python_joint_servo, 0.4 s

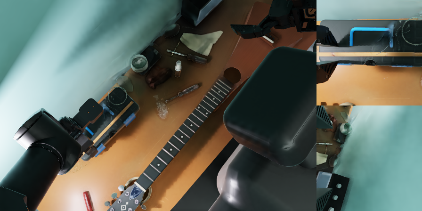R joints 67 -8 -47 -159 -34 35 27, 270 -333 278, 79 23 -57, 27 -96 -2, 108. L joints 61 143 29 -112 56 35 -26, 385 228 131, 1 -1 -100, -100 8 -1, 28. Camera 147 178 1117, 14 -18 -97, -79 -61 0
right.servo_j([1.170, -0.139, -0.818, -2.781, -0.596, 0.613, 0.475])
right.gripper.move(0.108)
left.servo_j([1.059, 2.494, 0.514, -1.956, 0.979, 0.606, -0.453])
left.gripper.move(0.028)

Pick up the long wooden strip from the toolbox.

left.servo_j([1.076, 2.498, 0.514, -1.945, 0.974, 0.599, -0.449])
